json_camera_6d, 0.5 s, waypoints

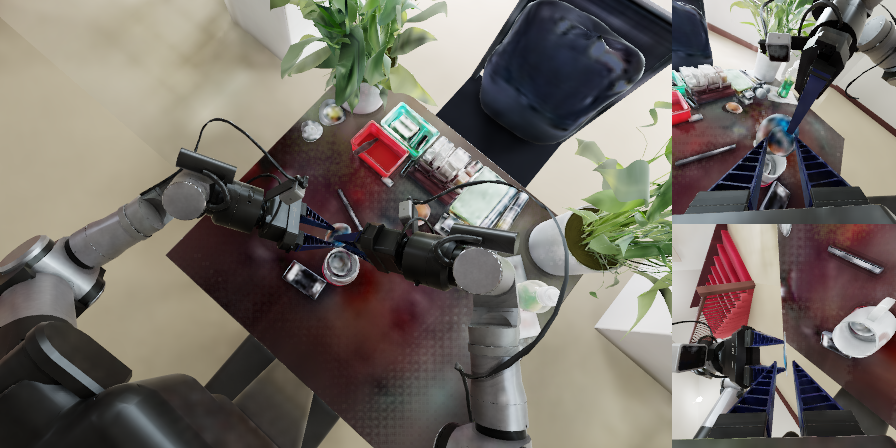R 10 35 690, -75 -21 63, 44 56 70, 24. L -11 25 700, 91 27 32, -2 79 -61, 40. Camera 932, 0 -22 -97
{"right": {"position": [0.010, 0.035, 0.690], "rotation": [0.497, -0.804, 0.327, 0.440, 0.558, 0.703], "gripper": 0.024}, "left": {"position": [-0.011, 0.025, 0.700], "rotation": [0.423, -0.546, -0.723, -0.022, 0.791, -0.611], "gripper": 0.040}}

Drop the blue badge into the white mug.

{"right": {"position": [0.009, 0.034, 0.693], "rotation": [0.497, -0.803, 0.330, 0.440, 0.561, 0.702], "gripper": 0.000}, "left": {"position": [-0.011, 0.024, 0.701], "rotation": [0.424, -0.547, -0.722, -0.020, 0.791, -0.611], "gripper": 0.029}}
